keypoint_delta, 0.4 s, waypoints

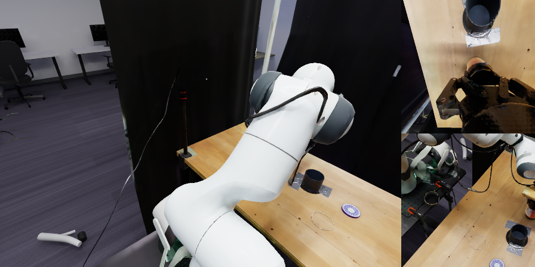R 422 635 819, 0 100 0, -78 0 -62, 72. Camera 722, 0 53 85, 100 0 0

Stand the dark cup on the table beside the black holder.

R501502498510500510485499491
